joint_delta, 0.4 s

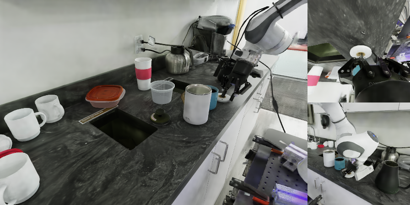R joints 64 -34 -110 -142 -4 136 -118, 368 -196 19, 13 53 -84, -97 23 -1, 40. Camera 165 555 385, 58 -66 -48, -76 -65 -2

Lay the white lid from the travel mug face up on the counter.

R434520576498520463506499
